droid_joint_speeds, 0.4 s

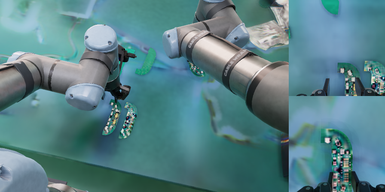R joints -59 -119 -97 -54 90 190, 600 -92 45, 0 0 -100, -35 94 0, 32. L joints -92 -88 -135 -47 90 1, 365 161 58, 0 0 -100, -5 -100 0, 44. Camera -2 3 861, 44 5 -89, 20 -98 4

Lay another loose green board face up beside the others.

[0.25, 0.26, -0.30, 0.03, 0.00, -1.39, 0.80, 0.35, -0.39, 0.43, -0.03, 0.00, 0.15, 0.42]
